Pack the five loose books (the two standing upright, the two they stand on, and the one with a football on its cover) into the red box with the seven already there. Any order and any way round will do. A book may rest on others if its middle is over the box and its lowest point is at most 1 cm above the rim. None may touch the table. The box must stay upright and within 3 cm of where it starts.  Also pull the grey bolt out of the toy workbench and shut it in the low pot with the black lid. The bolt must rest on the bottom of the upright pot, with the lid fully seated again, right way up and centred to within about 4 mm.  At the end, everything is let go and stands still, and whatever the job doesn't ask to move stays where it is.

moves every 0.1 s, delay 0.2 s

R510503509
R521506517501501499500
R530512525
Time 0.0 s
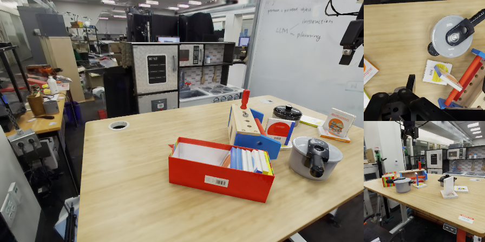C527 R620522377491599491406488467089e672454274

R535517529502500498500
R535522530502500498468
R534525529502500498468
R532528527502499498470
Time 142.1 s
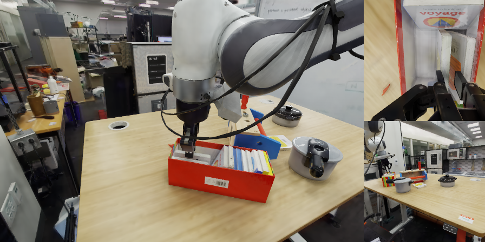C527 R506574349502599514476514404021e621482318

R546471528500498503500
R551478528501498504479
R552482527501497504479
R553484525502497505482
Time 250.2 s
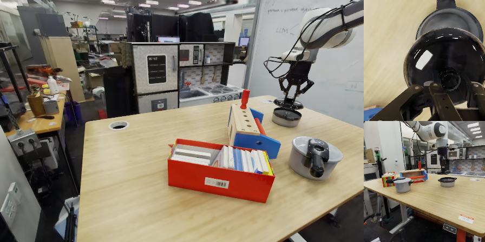C527 R625568443501600502589500454030e661474331

R505505506498497501490
R505505506498496501490
R504503504498496501490
R504501502498496501490
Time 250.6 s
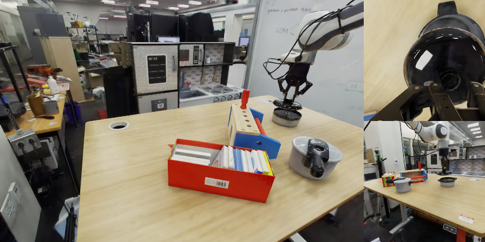C527 R626570446500600502589500454030e661475333

R503500500498497500490
R503499499498497500490
R502498498498497500490
R502498498498497501490
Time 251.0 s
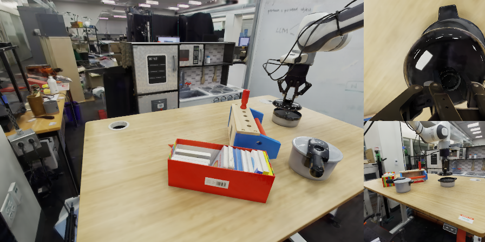C527 R626571447501600502589500454030e661477334

R501499499498497501490
hold
hold
R498501499
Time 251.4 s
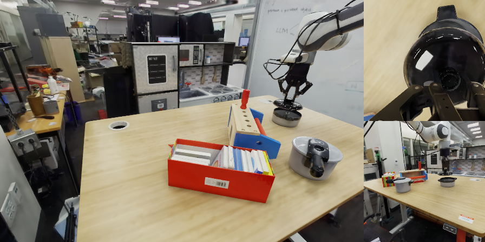C527 R627570447501600501590499456030e661477334

R497500499
R497500499
R497499499
R498499499
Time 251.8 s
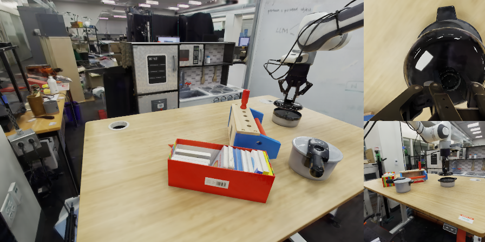C527 R627571447501600500590499457030e661477335

hold
hold
hold
hold
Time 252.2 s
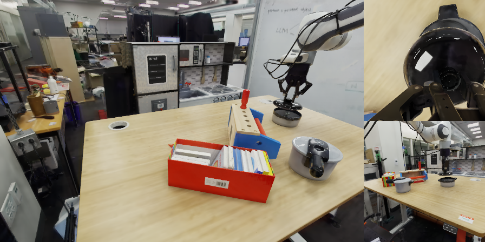C527 R627570447500600500590500457030e661477335

R503502501
R506505502
R509508504
R511511505
R510513506
R509514507
R505511507
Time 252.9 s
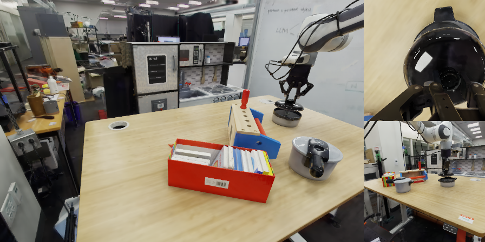C527 R629572447500600499590500457030e662478335

R503510507
R502510507
R502508507
R502508506
